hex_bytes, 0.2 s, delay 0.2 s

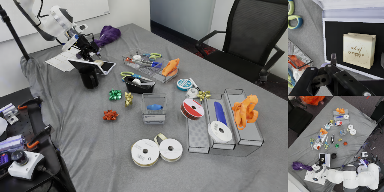R -318 568 977, 55 81 -21, -76 59 27, 73. Camera 606, -4 67 74, 100 5 0

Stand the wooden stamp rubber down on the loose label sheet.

7FB80784F5D07F5805293
